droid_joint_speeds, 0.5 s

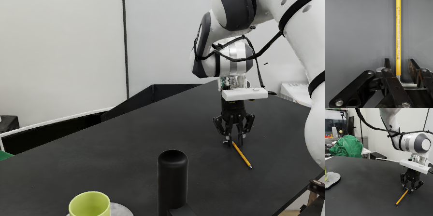R joints -15 52 -23 -91 20 117 -16, 473 -340 14, -32 19 -93, 51 86 0, 32. Camera -108 513 625, 66 -61 -43, -68 -74 0

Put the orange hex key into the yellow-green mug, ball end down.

[0.00, 0.00, 0.00, 0.01, 0.00, 0.00, 0.00, 0.99]
